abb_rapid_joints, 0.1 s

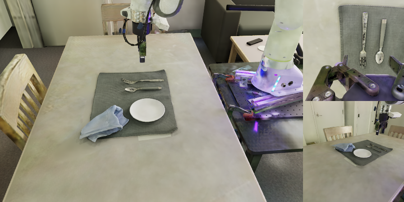R joints -34 16 23 -127 -12 144 -6, 546 -109 134, 2 -3 -100, -2 100 -3, 88. Camera 576 875 689, -6 -77 -63, -100 7 0
MoveAbsJ [-34.2,16.4,23.0,-127.0,-11.6,143.8,-5.7], vmax, fine, tool0;
g_MoveTo 88.1;

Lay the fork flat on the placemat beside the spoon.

MoveAbsJ [-35.7,14.6,24.2,-128.8,-8.8,142.6,-9.0], vmax, fine, tool0;
g_MoveTo 88.4;
